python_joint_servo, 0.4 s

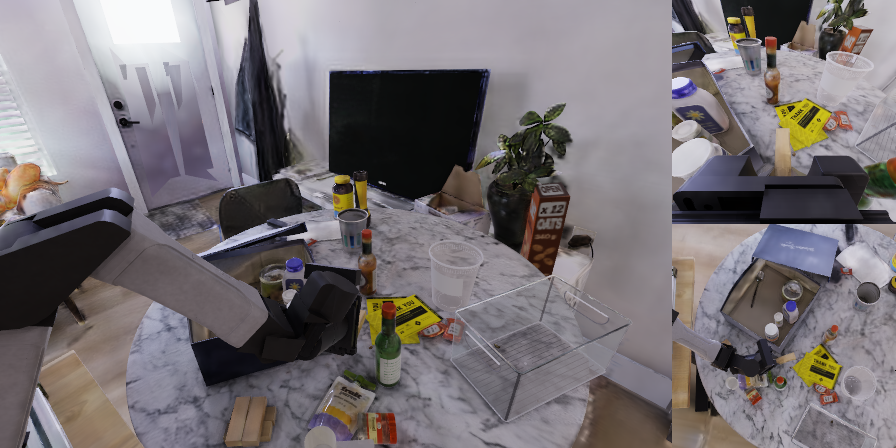R joints -24 120 65 18 -33 -26, 487 -132 73, 83 23 -50, 29 -95 5, 22. Camera 131 -427 554, 67 58 -45, 63 -78 -6
arm.servo_j([-0.416, 2.090, 1.131, 0.318, -0.577, -0.449])
arm.gripper.move(0.022)

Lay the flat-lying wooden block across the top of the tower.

arm.servo_j([-0.388, 1.977, 0.928, 0.480, -0.363, -0.330])
arm.gripper.move(0.000)
